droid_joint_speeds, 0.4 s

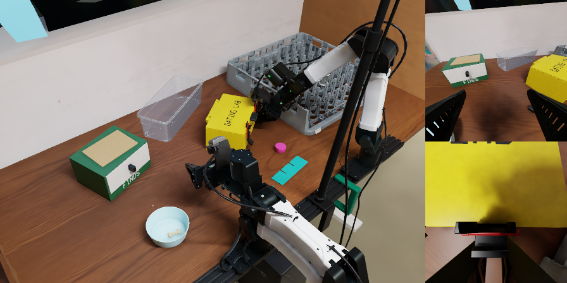R joints 16 98 48 -7 -11 -16, 372 -120 49, 47 32 -82, 56 -83 -1, 19. L joints -3 1 0 -9 -1 1, 242 245 159, 99 -1 -16, -2 -100 -6, 96. Camera -356 698 881, 58 -48 -66, -63 -77 0

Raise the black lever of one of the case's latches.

[0.13, 0.46, 1.07, -1.48, 0.32, 0.02, 0.87, 0.00, 0.00, 0.00, 0.00, 0.00, 0.00, 0.01]
